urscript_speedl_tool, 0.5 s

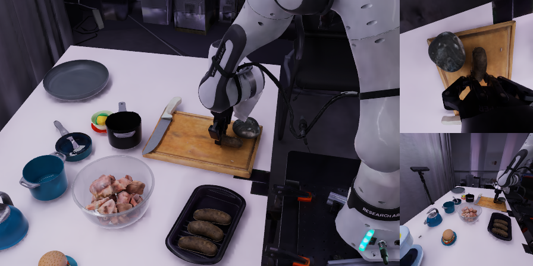R 63 929 1032, 0 100 0, -44 0 -90, 31. Camera 970, 0 66 75, 100 0 0

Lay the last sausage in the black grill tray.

speedl(in_tool([0.029, 0.043, -0.187, 0.00, 0.00, 0.00]), a=5)
rq_move(255)
